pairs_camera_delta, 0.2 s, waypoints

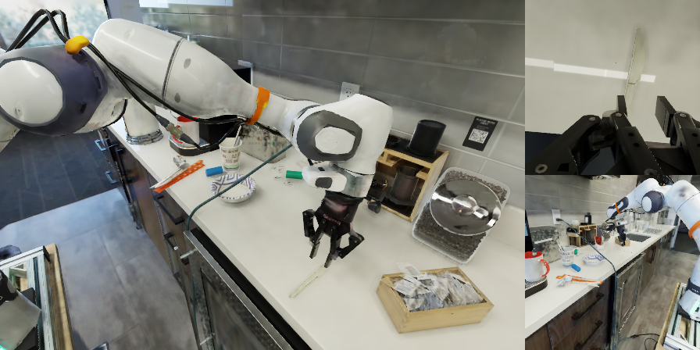R 131 184 578, -20 92 33, 74 37 -57, 34. Camera 519, 2 -85 -53

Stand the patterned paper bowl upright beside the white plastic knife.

position x=-35 y=-47 z=+5 rotation rx=+0.9 ry=-19.2 rz=-14.0 grip=-1
